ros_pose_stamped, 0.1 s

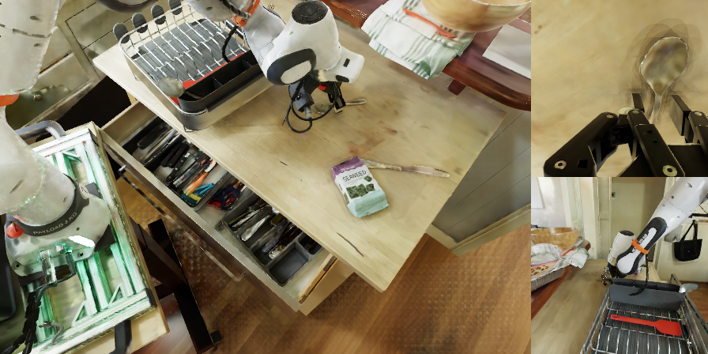R 722 16 16, 34 -8 -94, 22 98 0, 29. Camera 242 -433 778, 22 40 -89, 88 -48 1
pose: {position: {x: 0.7223, y: 0.0156, z: 0.0157}, orientation: {x: 0.109, y: 0.978, z: -0.019, w: 0.177}}
gripper: {position: 0.0287}

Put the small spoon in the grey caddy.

pose: {position: {x: 0.7223, y: 0.0158, z: 0.0156}, orientation: {x: 0.109, y: 0.978, z: -0.019, w: 0.177}}
gripper: {position: 0.0255}
